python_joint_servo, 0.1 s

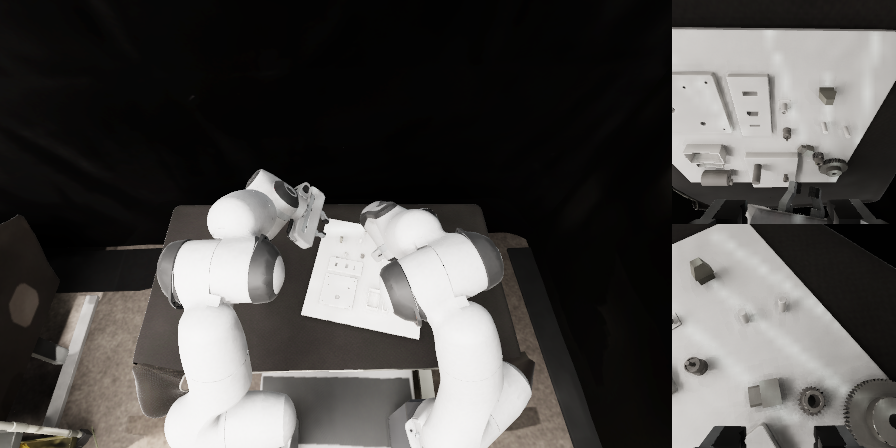R joints 34 29 -21 -128 75 161 -50, 548 -164 77, 27 24 -93, 65 -76 -1, 33. L joints 0 27 -8 -113 -51 121 -5, 564 58 168, -16 -70 -70, 97 -23 0, 39. Camera -81 49 1200, 54 -2 -84, -3 -100 1
right.servo_j([0.595, 0.502, -0.371, -2.237, 1.317, 2.802, -0.874])
right.gripper.move(0.033)
left.servo_j([-0.007, 0.467, -0.139, -1.969, -0.894, 2.115, -0.079])
left.gripper.move(0.039)

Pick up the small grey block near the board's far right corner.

right.servo_j([0.773, 0.545, -0.531, -2.241, 1.020, 2.796, -0.319])
right.gripper.move(0.032)
left.servo_j([-0.014, 0.463, -0.138, -1.970, -0.879, 2.118, -0.088])
left.gripper.move(0.040)
